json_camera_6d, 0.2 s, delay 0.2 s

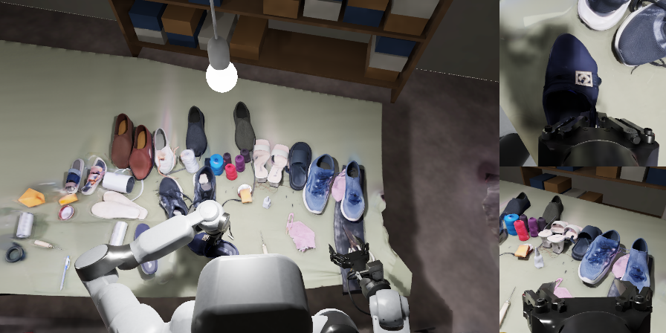R 311 250 1190, -21 -43 88, 96 -28 10, 88. L -119 286 1360, 2 44 90, 41 -82 40, 8. Camera 1446, -2 -45 -89
{"right": {"position": [0.311, 0.250, 1.190], "rotation": [-0.201, -0.859, -0.472, 0.956, -0.276, 0.095], "gripper": 0.088}, "left": {"position": [-0.119, 0.286, 1.360], "rotation": [-0.911, -0.362, 0.198, 0.412, -0.820, 0.396], "gripper": 0.008}}

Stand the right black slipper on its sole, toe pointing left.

{"right": {"position": [0.311, 0.250, 1.190], "rotation": [-0.201, -0.859, -0.472, 0.956, -0.276, 0.095], "gripper": 0.088}, "left": {"position": [-0.089, 0.287, 1.376], "rotation": [-0.942, -0.290, 0.168, 0.334, -0.844, 0.420], "gripper": 0.000}}
